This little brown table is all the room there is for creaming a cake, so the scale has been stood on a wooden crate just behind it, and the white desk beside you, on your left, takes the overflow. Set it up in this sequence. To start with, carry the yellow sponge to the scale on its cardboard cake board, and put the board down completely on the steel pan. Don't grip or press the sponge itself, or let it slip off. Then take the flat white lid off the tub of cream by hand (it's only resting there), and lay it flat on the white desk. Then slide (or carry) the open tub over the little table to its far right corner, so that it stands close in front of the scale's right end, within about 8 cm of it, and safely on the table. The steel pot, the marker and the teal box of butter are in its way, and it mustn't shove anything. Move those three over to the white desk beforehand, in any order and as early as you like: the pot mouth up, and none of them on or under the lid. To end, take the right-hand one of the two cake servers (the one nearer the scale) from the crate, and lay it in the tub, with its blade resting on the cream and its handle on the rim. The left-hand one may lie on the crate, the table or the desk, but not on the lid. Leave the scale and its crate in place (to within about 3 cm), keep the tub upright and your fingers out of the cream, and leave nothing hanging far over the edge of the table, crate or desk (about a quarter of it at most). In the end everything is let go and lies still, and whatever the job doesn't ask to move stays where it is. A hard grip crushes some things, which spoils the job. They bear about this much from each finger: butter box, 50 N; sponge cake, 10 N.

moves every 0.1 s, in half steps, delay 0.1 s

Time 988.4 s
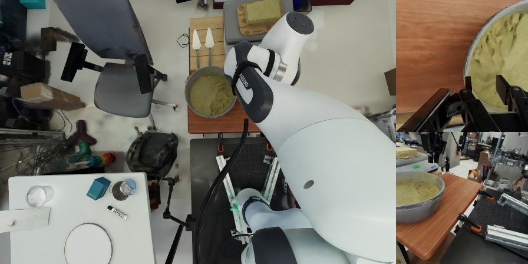C583 R532667313480598496402480492037e537547210

R515512546506492497500
R515512546506492497500
R511510541506494497500
R507506540506492497500
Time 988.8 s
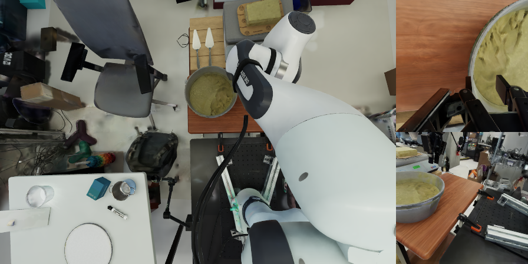C583 R534669314480598496402480492037e536547211

R503504538506492497500
R501504537506492497500
R500504535506492497500
R500504535506492497500
R502506531504494499500
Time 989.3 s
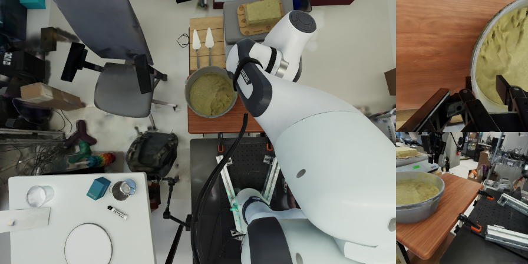C583 R534668316480598497402480490037e536548213

R500506524
R499506514
R497502506
R496498498
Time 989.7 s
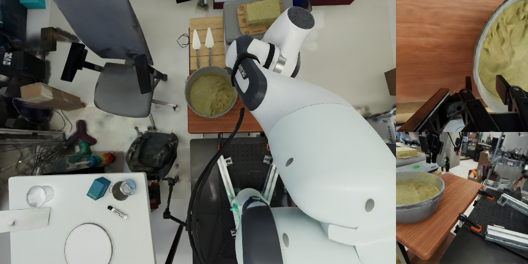C583 R534670319481598497402481488037e535550215

R496496496
R499496496
R499496496
R499496496
R497496494
R497496494
R497496494
R497496494
R499496493
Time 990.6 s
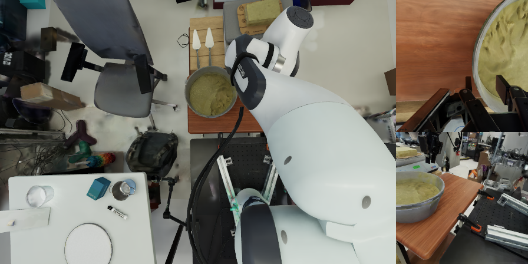C583 R534669320481598498403481488037e534550215

R499498493
R500500494
R500502494
R500502497
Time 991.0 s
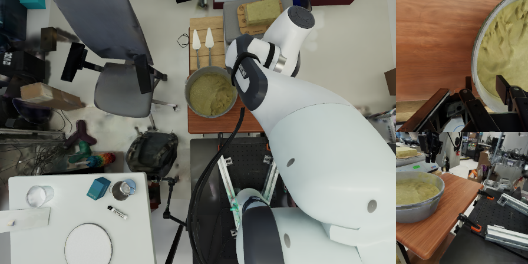C583 R534669319481598498403480488037e535550215

hold
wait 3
R497516500
R494532500
R492552500
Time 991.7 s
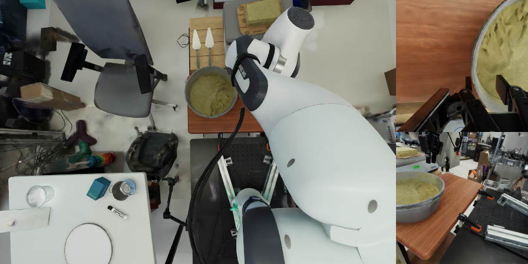C583 R533670318480598497403480488037e535550215

R491568502
R493580507
R495582510
R501564513
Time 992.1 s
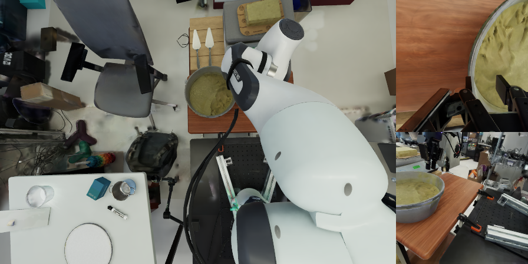C583 R531678317480598497403479489037e533552217

R502556514
R502548514
R502538514
R505530514
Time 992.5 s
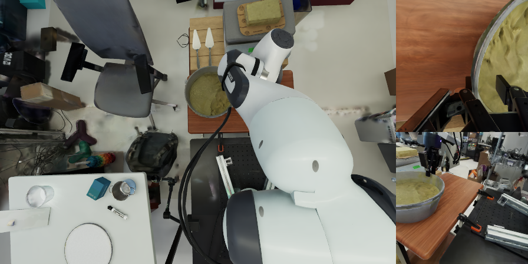C583 R530684316480598497403480490037e531554220

R505524514
R505520514
R505518514
R505516514
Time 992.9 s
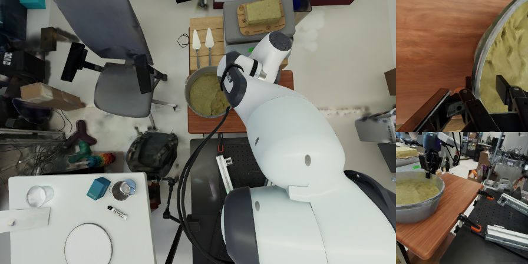C583 R530686316480598497403480490037e530555221

R505516514
R505514514503498497463
R507514513501498499463
R504510513501498499466
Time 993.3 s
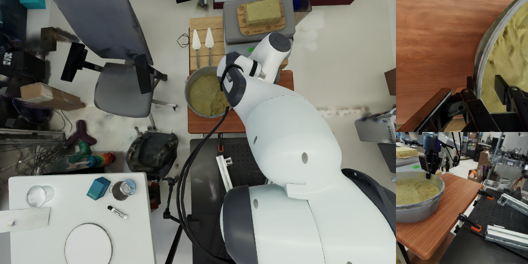C583 R530687317481598497403480489024e530555222

R501504510501498499476
R501500507500500500486
R500498503500500500495
R500498503499500499495
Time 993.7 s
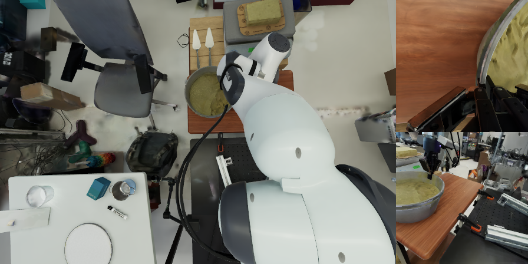C583 R530688318481598498403480489005e529556222

R500498503499498499495
hold
hold
hold
hold
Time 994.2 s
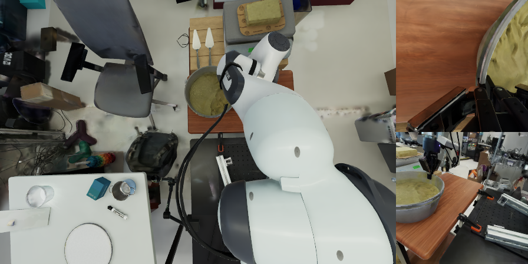C583 R530688319481598498403480488005e529557223

R501494499
R502490496
R502486496
R502482496
R502478496
R502474496
R502470496
R503466494
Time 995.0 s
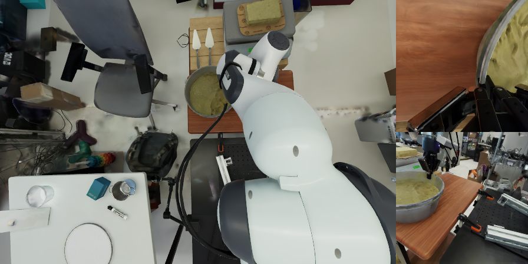C583 R530688319481598497403481488005e529557223

R502466493
R502466493
R503468492
R503468492
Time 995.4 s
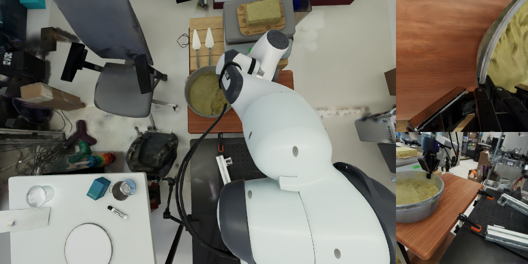C583 R530687319481598497403481487005e529557223

R503468492
R503468492
R505470490
R506472489
R506478492
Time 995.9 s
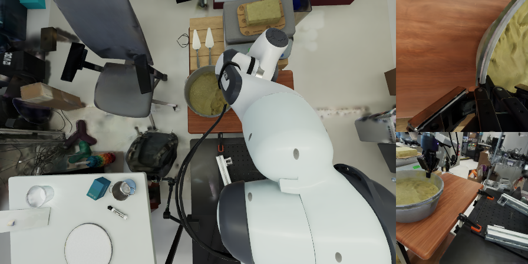C583 R530686319483598496402482487005e529556222

R503484492
R499488496
R494492497
R493494501
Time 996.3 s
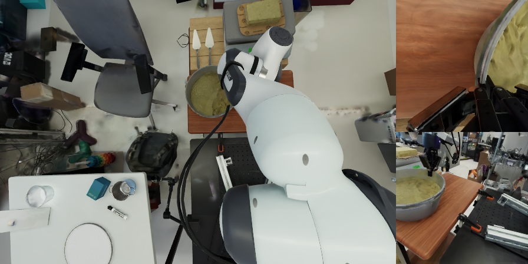C583 R531684318482598496402482488005e530555221

R493496504
R494498505
R494498505
R494498505
R494498505
R494498505
R496500504
R496500504
R496502504
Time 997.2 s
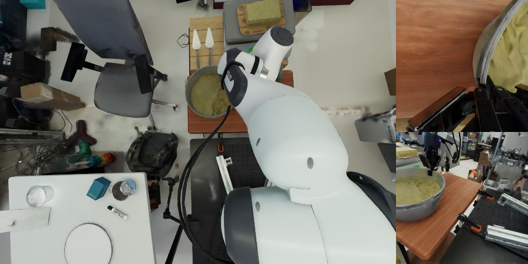C583 R531683318481598497403481488005e530555221

R496502504
R496502504
R497502503
R497502503
R497502503
R497502503
R497502503
R499502501
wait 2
R513504502
R528504504
R551504505
R573504509
R600504511
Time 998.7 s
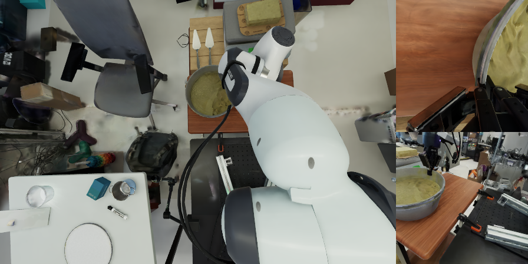C583 R532683319481598498403480489005e531555221

R616504513
R625502515
R627502516
R597502514
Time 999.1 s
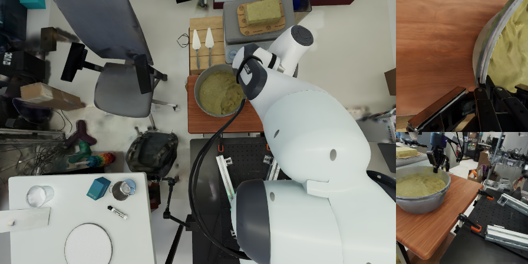C583 R546683320480598499403480490005e535555223

R594502514
R596504515
R577504513496496498495
R591504514
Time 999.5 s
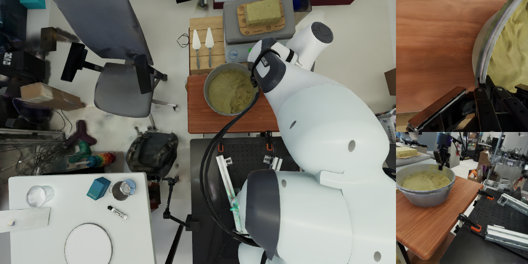C583 R557683321480598499403480489005e538556225

R603504514
R589506511497496497495
R599506512496496496495
R606506511494496497495
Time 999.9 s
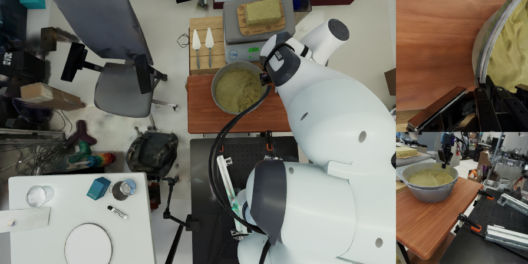C583 R567683323480598500403480490005e541558228

R587506509494496497495
R597508511494496497495
R604508510494496497495
R589508508494496497495
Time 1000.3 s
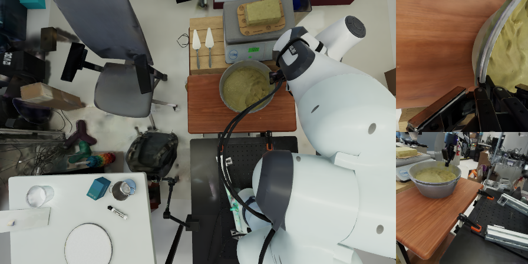C583 R577683324480598500403480490005e544560230

R599508510494496497495
R607508510494496497495
R589508508494496497495
R599510507494496497495e521544540
